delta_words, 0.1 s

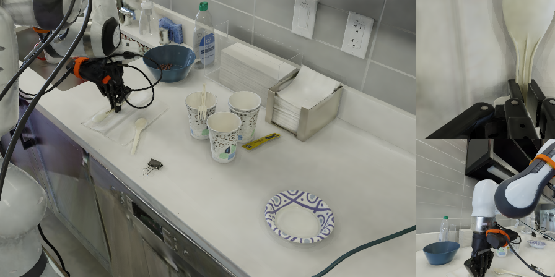R -282 762 1088, -1 100 -1, -82 0 58, 11. Camera 782, 0 63 78, 100 1 0

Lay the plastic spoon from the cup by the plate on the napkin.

R right 2 away 8 ccw 1 close 11
